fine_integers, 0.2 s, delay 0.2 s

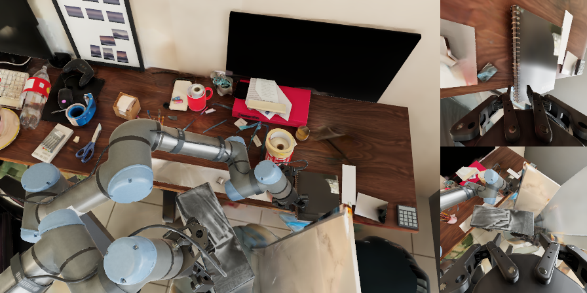R 309 -335 440, 42 0 -91, 2 -100 1, 87. L 744 -263 29, 38 -29 -88, 70 -53 48, 38. Camera 235 -535 1326, 27 43 -86, 86 -52 0
30875,-33460,44038,30645,368,6793,8721,74440,-26318,2932,23999,11911,2940,3812

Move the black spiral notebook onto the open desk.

30871,-33469,44036,30642,366,6785,8743,73110,-27989,3622,24030,10339,2909,5350
